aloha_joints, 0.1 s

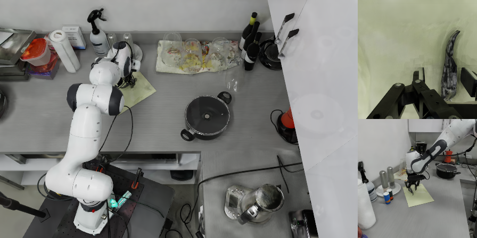R joints 9 54 7 -82 -8 135 49, 688 177 23, -3 0 -100, 50 86 -1, 53. Camera -122 -452 1474, 42 16 -89, 35 -94 0
[0.153, 0.950, 0.115, -1.438, -0.144, 2.355, 0.857, 0.60]

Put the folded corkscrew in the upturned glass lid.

[0.163, 0.987, 0.107, -1.397, -0.152, 2.374, 0.863, 0.14]
